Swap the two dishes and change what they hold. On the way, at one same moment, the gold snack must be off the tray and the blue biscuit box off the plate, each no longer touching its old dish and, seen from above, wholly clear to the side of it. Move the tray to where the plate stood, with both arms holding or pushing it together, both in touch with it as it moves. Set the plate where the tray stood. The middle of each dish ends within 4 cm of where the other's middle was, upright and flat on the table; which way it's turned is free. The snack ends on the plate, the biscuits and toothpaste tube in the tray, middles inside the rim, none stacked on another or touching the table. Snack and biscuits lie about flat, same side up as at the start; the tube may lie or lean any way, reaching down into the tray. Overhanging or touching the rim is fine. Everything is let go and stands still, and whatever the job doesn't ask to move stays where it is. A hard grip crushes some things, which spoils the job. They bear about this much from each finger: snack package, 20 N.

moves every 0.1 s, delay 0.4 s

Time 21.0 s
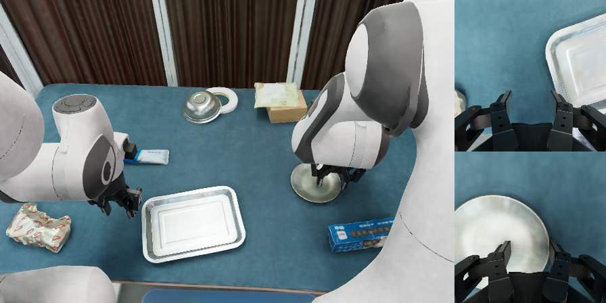C550 R561702391501600499598499480050e551550322 L433685358498600495600501495050e432539281

R467507508 L508501500503492499500
R467506508 L505501501503496499500
R467506508 L504500501503497498500
R467506507 L504500502503498498500
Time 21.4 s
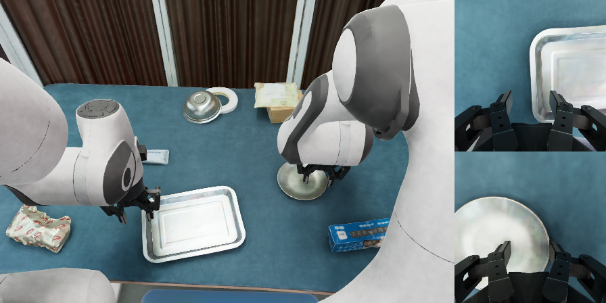C550 R552702394501600500598499480050e548551322 L441687356500600494599501516050e434539281

R468506507 L504500502503498498500
R500500500500500500500 L500500500500500500500
R500500500 L500500500500500500500
R506500498
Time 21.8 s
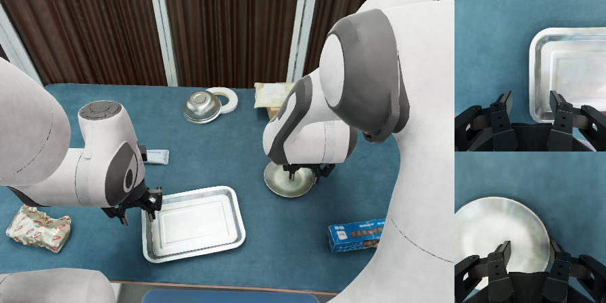C550 R543702396500600501598500480050e545552323 L441687356500600494598501519050e434539281

R506500498
R504500498
R502500498
R502500498
